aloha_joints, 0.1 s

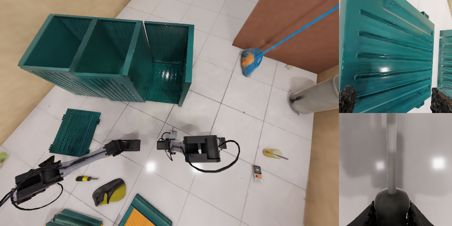R joints 90 119 47 -17 4 100, 12 -23 42, 8 2 -100, -17 -98 -4, 28. L joints 116 156 125 -60 56 20, -86 817 128, 76 33 -56, 61 -6 79, 69. Camera 27 -14 892, 27 0 -96, -2 -100 -1
[2.016, 2.727, 2.177, -1.048, 0.980, 0.342, 0.73, 1.578, 2.071, 0.827, -0.298, 0.071, 1.743, 0.30]

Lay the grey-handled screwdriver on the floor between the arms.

[2.016, 2.726, 2.177, -1.048, 0.980, 0.342, 0.74, 1.689, 2.137, 0.896, -0.344, 0.070, 1.821, 0.24]
